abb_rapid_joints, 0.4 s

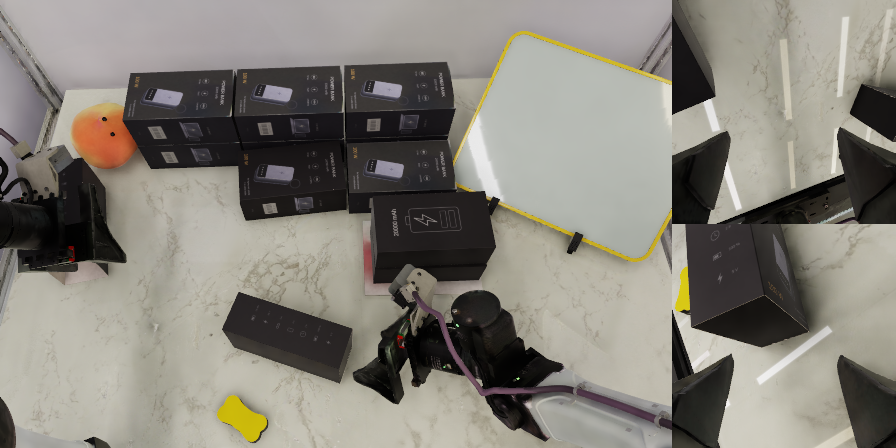R joints 36 77 17 29 -30 9, 191 -51 59, 30 85 -43, 79 -48 -38, 84. L joints 22 91 75 -60 27 16, 304 355 144, 36 -35 -86, -2 -93 37, 86. Camera -14 -11 850, 46 2 -89, 1 -100 -2
T_ROB_R: MoveAbsJ [35.9,77.0,17.0,29.0,-29.7,8.7], vmax, fine, tool0;
T_ROB_R: g_MoveTo 83.7;
T_ROB_L: MoveAbsJ [22.4,91.3,74.8,-59.6,27.1,16.2], vmax, fine, tool0;
T_ROB_L: g_MoveTo 85.8;

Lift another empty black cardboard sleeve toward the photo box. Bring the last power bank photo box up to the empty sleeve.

T_ROB_R: MoveAbsJ [41.3,78.3,12.8,40.8,-26.4,-7.4], vmax, fine, tool0;
T_ROB_L: MoveAbsJ [22.2,88.1,65.7,-27.2,5.6,6.4], vmax, fine, tool0;
T_ROB_L: g_MoveTo 86.1;
